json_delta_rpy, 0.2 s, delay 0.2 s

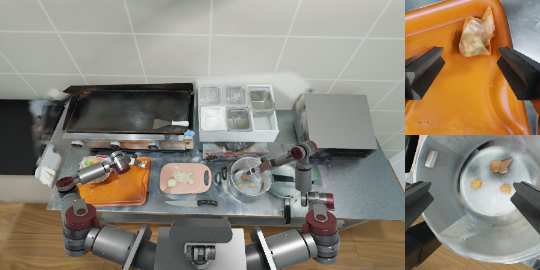R 417 -296 219, 12 37 -92, 33 -89 -31, 80. L 517 427 62, 30 -6 -95, -20 -98 0, 60. Camera -109 -4 1399, 55 1 -83, 3 -100 1

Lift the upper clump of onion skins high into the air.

{"right": {"grip": 0.98}, "left": {"position": {"x": 2.9, "y": -0.1, "z": -11.2}, "rotation": {"roll": 0.4, "pitch": -0.3, "yaw": -0.3}, "grip": 0.73}}
